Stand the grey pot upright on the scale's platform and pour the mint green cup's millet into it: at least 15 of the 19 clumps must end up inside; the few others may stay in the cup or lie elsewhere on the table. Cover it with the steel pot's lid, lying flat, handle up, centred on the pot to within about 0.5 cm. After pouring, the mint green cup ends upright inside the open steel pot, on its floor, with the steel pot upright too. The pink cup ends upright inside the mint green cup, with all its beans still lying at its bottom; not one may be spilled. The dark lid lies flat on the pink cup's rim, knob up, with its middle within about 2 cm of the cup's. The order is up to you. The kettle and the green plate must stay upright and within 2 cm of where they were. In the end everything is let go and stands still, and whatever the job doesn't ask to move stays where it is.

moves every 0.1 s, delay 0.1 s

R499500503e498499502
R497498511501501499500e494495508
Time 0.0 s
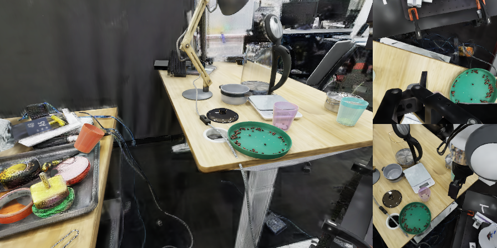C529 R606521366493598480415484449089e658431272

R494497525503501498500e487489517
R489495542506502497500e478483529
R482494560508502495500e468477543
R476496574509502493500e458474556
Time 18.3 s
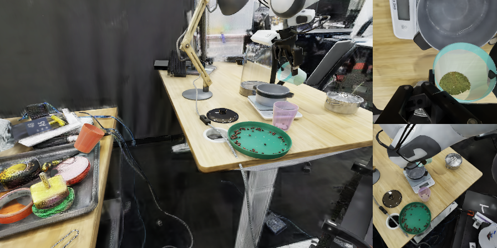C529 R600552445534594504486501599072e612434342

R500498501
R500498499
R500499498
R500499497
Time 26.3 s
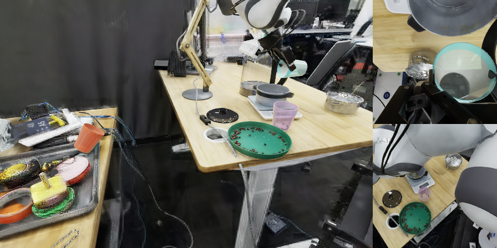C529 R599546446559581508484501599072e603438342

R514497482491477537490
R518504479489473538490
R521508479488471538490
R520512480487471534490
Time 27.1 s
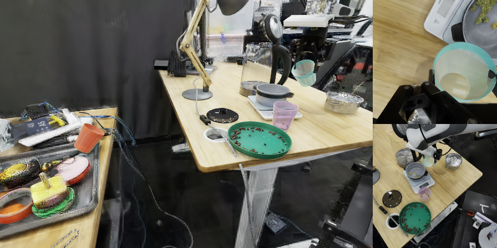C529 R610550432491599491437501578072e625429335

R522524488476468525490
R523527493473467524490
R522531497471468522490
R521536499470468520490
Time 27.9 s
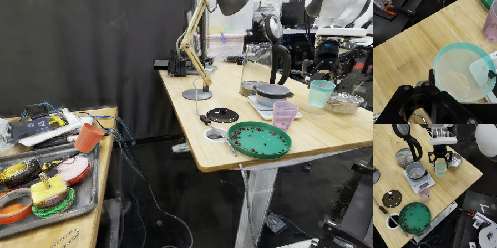C529 R619565421475573437406498534072e627449362

R511527511494493500490
R511520510496495499490
R511512509498496498490
R511507508498497498490
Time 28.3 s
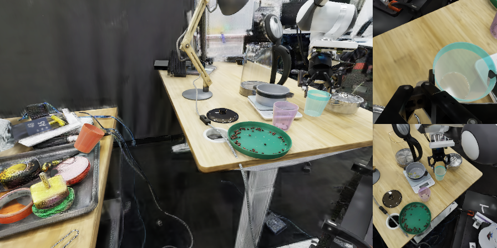C529 R619571422477571434405498531072e627455368

R512505507498498498490
R511504506498498498490
R511505506498498498490
R511505505498498498490
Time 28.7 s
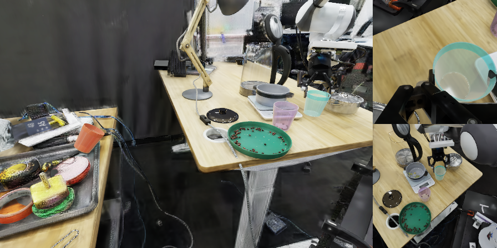C529 R620570422477571433405498531072e627456369

R509506505
R506504504
R503502503
hold
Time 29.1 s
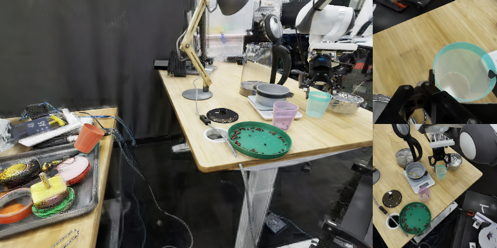C529 R622572423479570432404500529072e628458370

R499499500
R498498499
R499499499
R499499498
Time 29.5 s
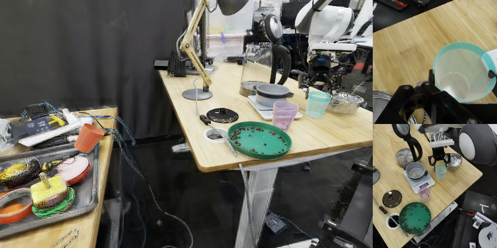C529 R622572424479570432404500529072e628459371

R499499498
R499499498
R499499498
R499499498
R499499498
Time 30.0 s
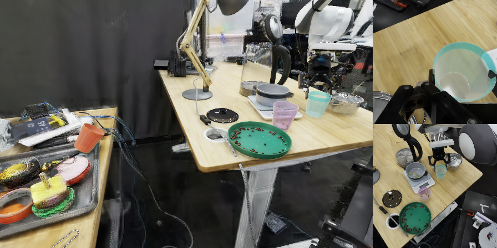C529 R622572424479570432404500529072e628459371

R499499498
R499499498
R500499498
hold
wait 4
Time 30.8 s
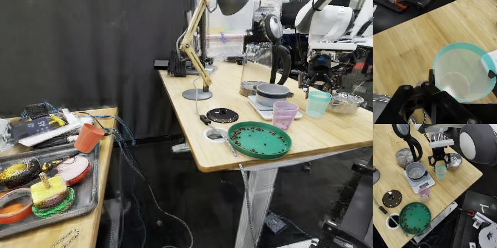C529 R622572423479570432404500530072e628459370

hold
R501501502
R501501502501500500518
R501501502501500500518
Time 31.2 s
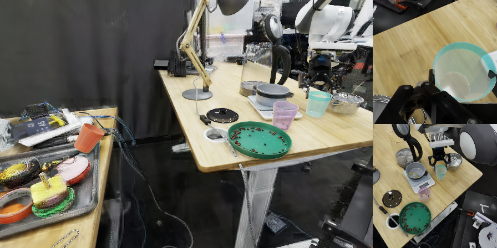C529 R622572423479570432404500530076e628458370

R501501502501500500518
R501501502501500500509
R500498500
R499495498
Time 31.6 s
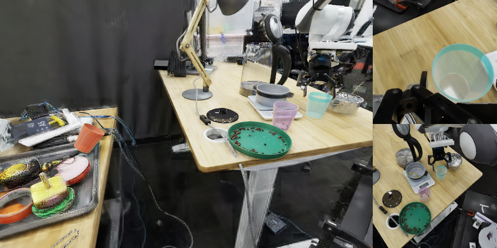C529 R622571423479570432404500530089e628458370

R499487498
R500480499
R502469502
R505460503
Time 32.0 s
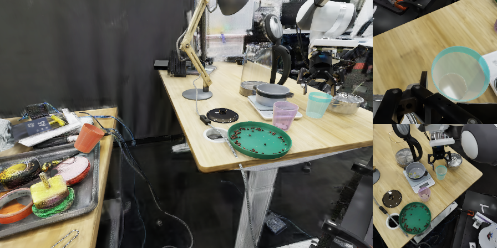C529 R622568424479571433405499530089e629456369

R517460509500499499491
R527463515501498499491
R546477525502497499479
R560489533503496499487
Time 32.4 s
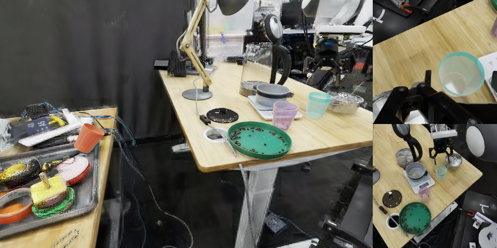C529 R628557428481574436404501529078e631454367

R568502536503495500476
R571512537503494500486
R560520530502494501480
R549524524501494501490
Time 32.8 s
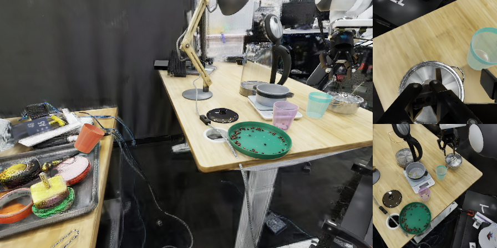C529 R650558438484579441404501527050e636458370

R529526511500495501492
R515527502499496501500
R505524497499496501500
R501522496500496501500
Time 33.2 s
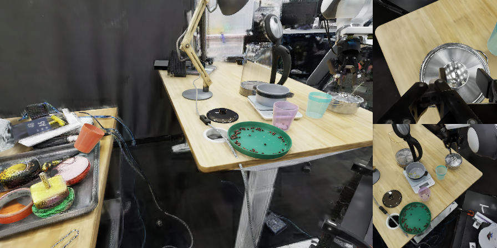C529 R655563438485579440403501525045e639463373

R500516496500497501500
R500511497500497501500
R500507499500497502500
R500505500500497502500
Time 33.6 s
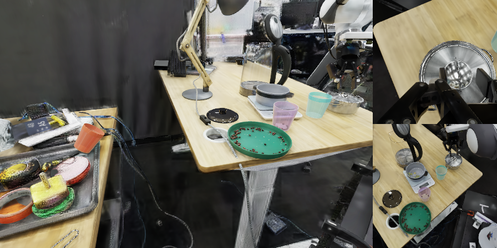C529 R655566437486579440403501525045e638463373

R500505500
R500505500
R500505500
R500504501
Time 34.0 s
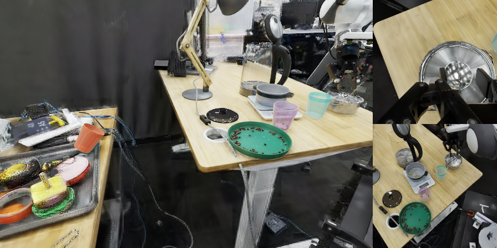C529 R655566437486579440403500523045e638463373

R500504501
R500502501
hold
hold
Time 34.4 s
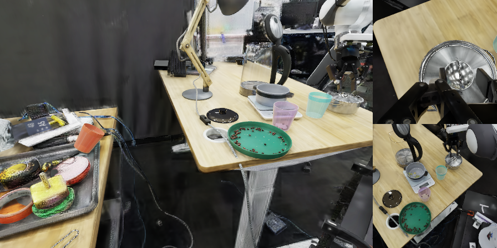C529 R655567437486578440402500522045e638464373

hold
hold
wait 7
R500502500500499500492
R500503500500497500492
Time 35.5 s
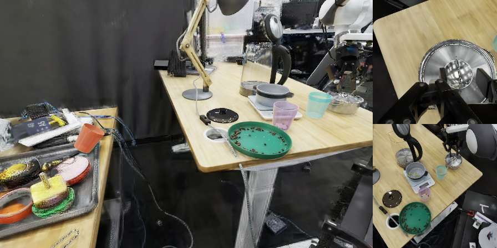C529 R655567437486579440402500522043e638464373

R500506498500495500482
R500509497500493500488
R500511496500495500486
R499512494500496500495
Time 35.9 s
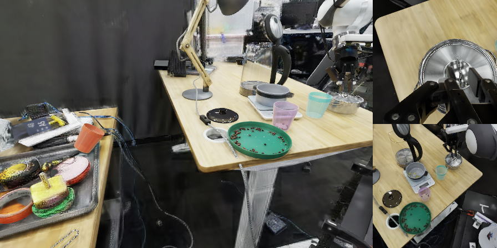C529 R655568437489578439402500518025e638464374

R499509494
R499506494
R499503495
R499501496
